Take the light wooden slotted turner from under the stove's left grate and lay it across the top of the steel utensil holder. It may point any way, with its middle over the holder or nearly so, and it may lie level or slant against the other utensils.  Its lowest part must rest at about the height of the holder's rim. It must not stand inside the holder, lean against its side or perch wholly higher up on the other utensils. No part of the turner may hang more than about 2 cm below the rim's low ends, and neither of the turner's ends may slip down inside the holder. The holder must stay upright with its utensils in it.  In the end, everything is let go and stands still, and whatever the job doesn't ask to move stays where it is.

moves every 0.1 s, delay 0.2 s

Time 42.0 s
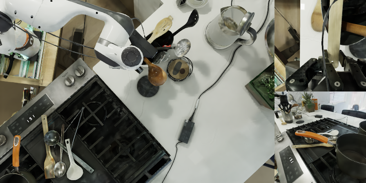C585 R491826309496599514573513433026e384741344

R503503499
R503503499
R503503499
R502502499
R502501498
R501500498
hold
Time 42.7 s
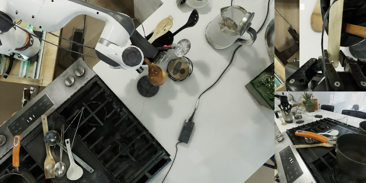C585 R492827309496599514573513433026e385741344

hold
hold
hold
R499498500
R499498501
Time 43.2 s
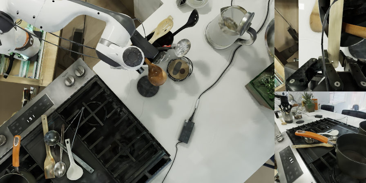C585 R493827308496599514573513432026e385741344

R499498501
R499498501
R499498500
R498498500
R498499500
R498499500
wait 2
R499499500500500500521
R499500500500500500521
